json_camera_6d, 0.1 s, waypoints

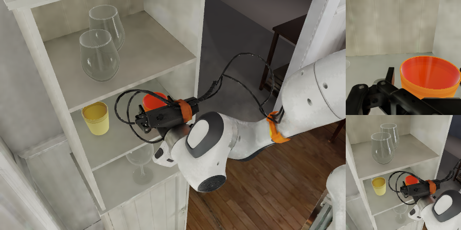R -57 -38 916, -42 -56 71, 91 -31 29, 88. Camera 981, 0 -67 -74
{"arm": {"position": [-0.057, -0.038, 0.916], "rotation": [-0.058, -0.769, -0.637, 0.906, -0.309, 0.290], "gripper": 0.088}}

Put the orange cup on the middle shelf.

{"arm": {"position": [-0.018, 0.010, 0.866], "rotation": [-0.069, -0.768, -0.637, 0.912, -0.307, 0.272], "gripper": 0.088}}
